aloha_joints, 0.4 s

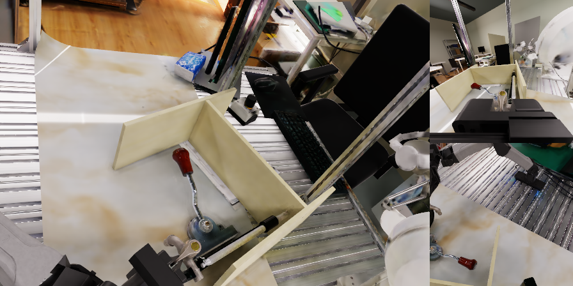R joints -42 145 121 13 -73 -2, 551 -282 167, 85 52 -5, 51 -85 -15, 5. Camera 325 -509 765, 45 57 -68, 89 -30 34
[-0.738, 2.522, 2.108, 0.227, -1.279, -0.033, 0.07]

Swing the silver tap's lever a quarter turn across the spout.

[-0.739, 2.565, 2.193, 0.181, -1.330, -0.085, 0.00]
